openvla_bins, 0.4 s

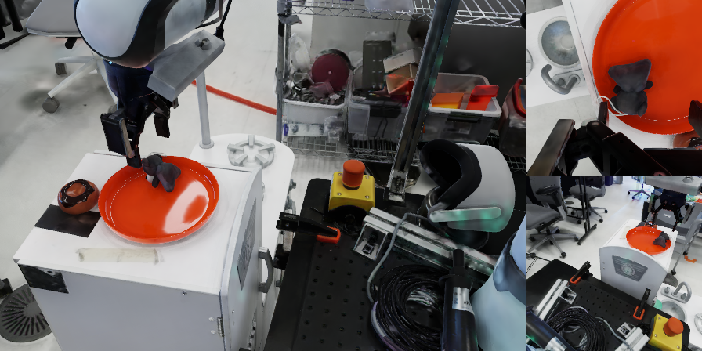R -173 -40 771, -1 74 67, -39 62 -69, 77. Camera 555, 0 -75 -66

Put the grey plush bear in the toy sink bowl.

129 145 144 127 127 128 218
